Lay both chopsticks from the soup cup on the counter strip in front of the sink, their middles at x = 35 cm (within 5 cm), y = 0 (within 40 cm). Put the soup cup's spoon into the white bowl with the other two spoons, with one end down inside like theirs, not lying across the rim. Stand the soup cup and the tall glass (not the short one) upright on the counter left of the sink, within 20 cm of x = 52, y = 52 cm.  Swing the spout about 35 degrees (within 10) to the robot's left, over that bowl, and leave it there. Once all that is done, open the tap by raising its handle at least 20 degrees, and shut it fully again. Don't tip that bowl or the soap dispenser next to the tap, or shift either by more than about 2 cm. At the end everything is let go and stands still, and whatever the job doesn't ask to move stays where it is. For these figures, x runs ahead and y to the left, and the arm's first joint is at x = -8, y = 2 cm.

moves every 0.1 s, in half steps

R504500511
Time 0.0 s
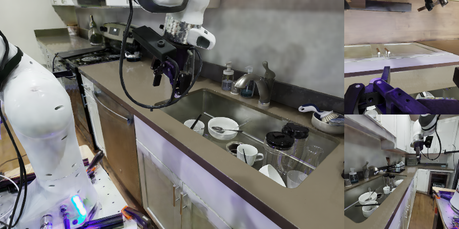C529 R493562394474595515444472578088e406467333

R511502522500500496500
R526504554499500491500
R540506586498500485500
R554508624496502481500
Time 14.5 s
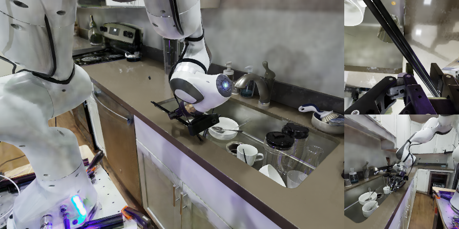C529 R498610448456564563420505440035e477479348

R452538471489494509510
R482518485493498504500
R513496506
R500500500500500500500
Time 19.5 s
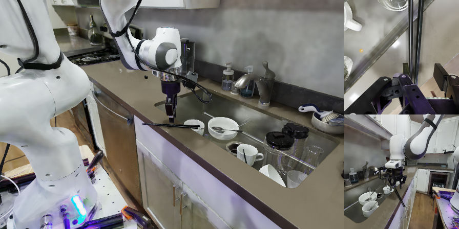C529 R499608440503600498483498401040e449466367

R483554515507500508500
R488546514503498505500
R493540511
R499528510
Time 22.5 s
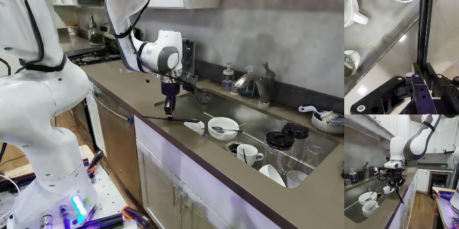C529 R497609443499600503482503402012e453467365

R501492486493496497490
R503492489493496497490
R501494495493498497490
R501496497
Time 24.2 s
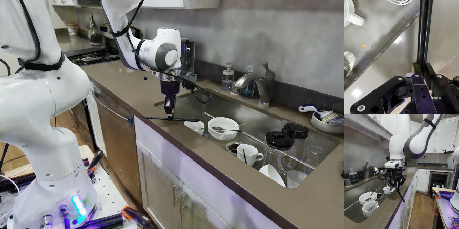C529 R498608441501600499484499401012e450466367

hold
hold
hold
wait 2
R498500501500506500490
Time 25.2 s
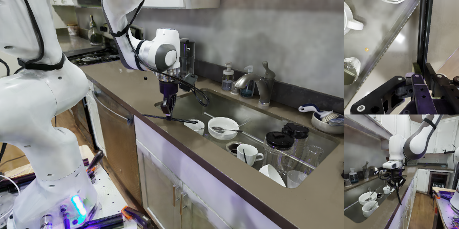C529 R496609443500600499465499406012e451466368

R474510539502580499490
R479512538502578499490
R481512535502574499490
R488512526502558499490
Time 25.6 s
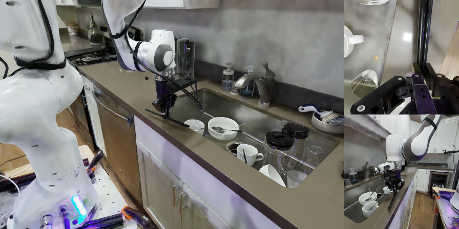C529 R492610448500600499432500427012e453467370

R492512519503546501490
R496518512503528501490
R499524510503516501490
R498528508502506499490
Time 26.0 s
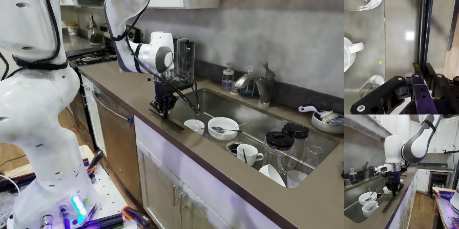C529 R491613450500600498421499438012e456469371

R499530510
R499522510
R499514510
R501506509507500500490
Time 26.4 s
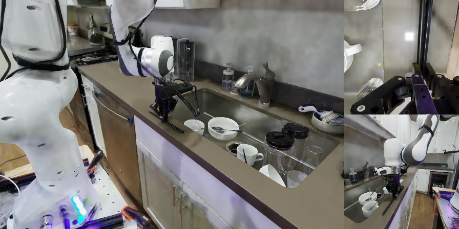C529 R491616450500600497421498439012e459470372

R501502509
R501502506504500500528
R500500504504500500528
R500500504503500498528
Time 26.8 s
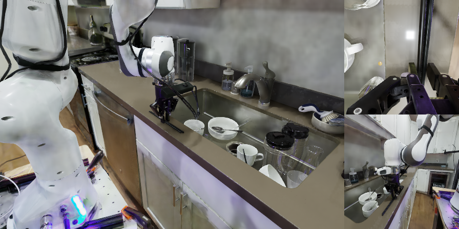C529 R491616451500600499421499439027e460471372

R499500503503500498518
R499502498502500499508
R497502495
R496502493
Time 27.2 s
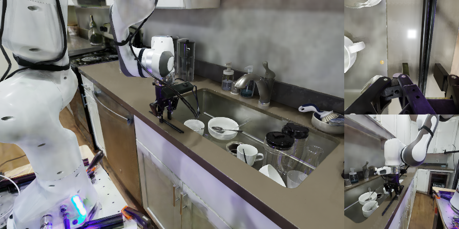C529 R491616451500600500421500439041e460471372

R497502495
hold
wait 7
R502484499
R502472499
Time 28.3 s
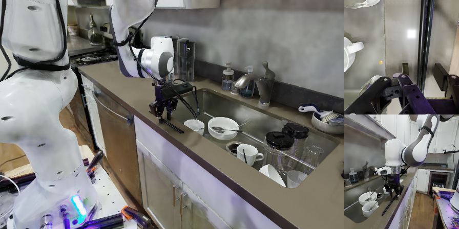C529 R491616451500600500421500439041e459470372

R502442499
R499416498501500502500
R510418494498502501500
R523430488497502499500
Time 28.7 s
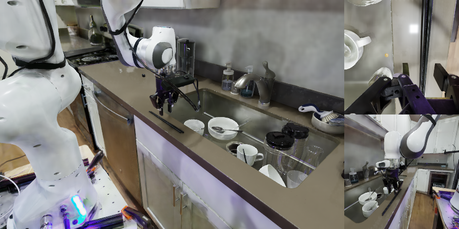C529 R492606453500600504418502442041e451467371

R549464496499508503500
R572490508505512509500
R606520525512518516500
R632544542517524520500
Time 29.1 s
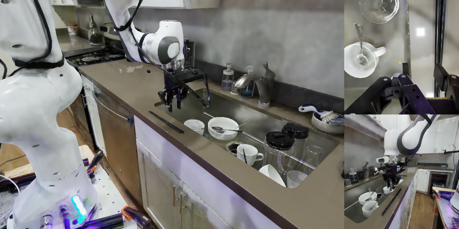C529 R505603452503600505415505448041e452467370

R643564556522526524500
R645576567524528525500
R625580567523526523500
R609576565519524519500
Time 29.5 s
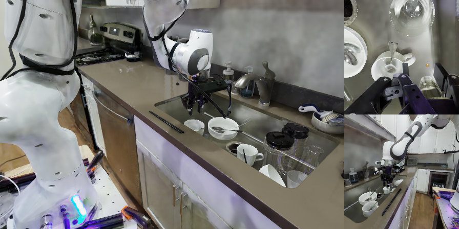C529 R526610456497599516408504461041e473478368

R578580556516520516500
R556586546514518512500
R531578535511514510500
R514568524508512509500
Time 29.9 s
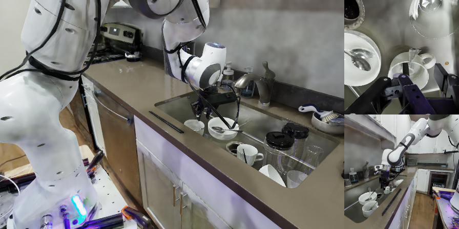C529 R534620461495597523405502470041e484487369

R507546519506506506500
R506528513503504505500
R504516511
R505512509
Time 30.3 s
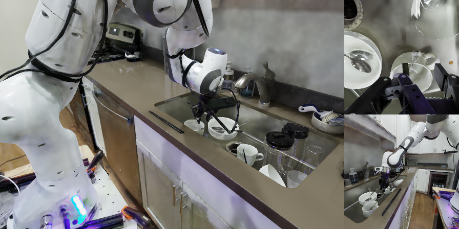C529 R535623462494597525404502472041e487490369

R502512508
R501514506
R500514504
R499512503
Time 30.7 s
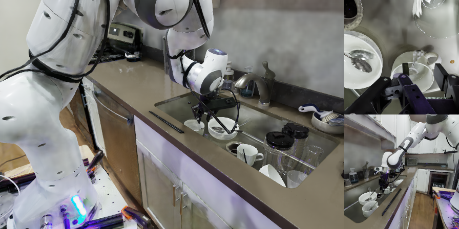C529 R535624463494597525404501472041e488491369

R500508500
hold
hold
R500496496
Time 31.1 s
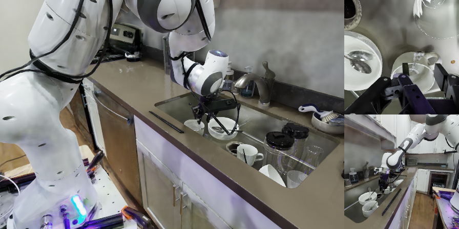C529 R535625463493596525404500473041e489492370

R498496497
R498496497
R498498497
R498496497
R499496498
R499496498
R499496498
R498510501
R496524505
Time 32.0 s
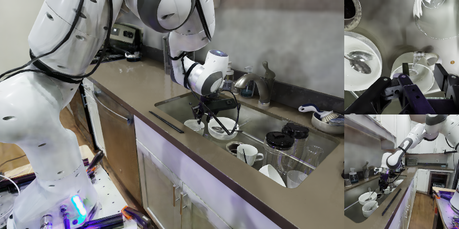C529 R535626463493597525404500472041e489493370

R495546510
R496564516
R497570523
R502568527
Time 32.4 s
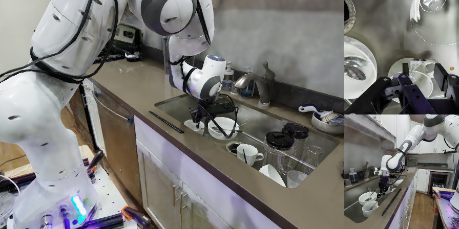C529 R533632463492597522404499471041e490495373

R505560527506502499500
R506552525506504499500
R508538521506504499500
R508526516506504499500
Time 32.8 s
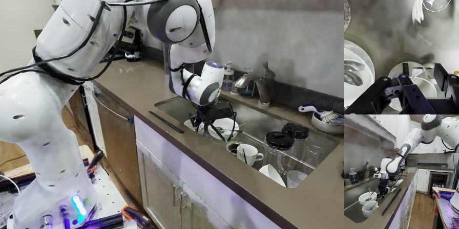C529 R533638465492597522404499471041e492499375

R508516514506502499500
R507512512
R506512513504502500460
R504514511504502500460
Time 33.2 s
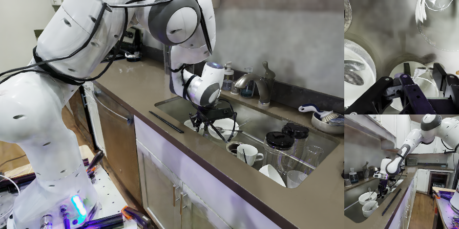C529 R534638465492597523404499471032e493500376

R503514510504502500463
R502510508503502501474
R500506504502502499481
R498506504500502500481
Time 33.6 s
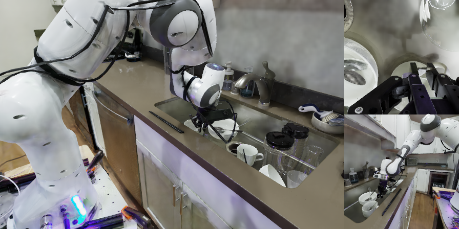C529 R534639466493597524404500472019e493501376

R498506504500500500481
R497506502
R497504502
R496504500
R496504500
R496490500
R496476500
R496446500
R496416500
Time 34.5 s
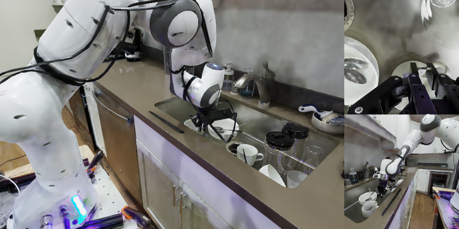C529 R535638467494597525404501472019e493500376

R496380498
R496354489
R492366479
R488388472
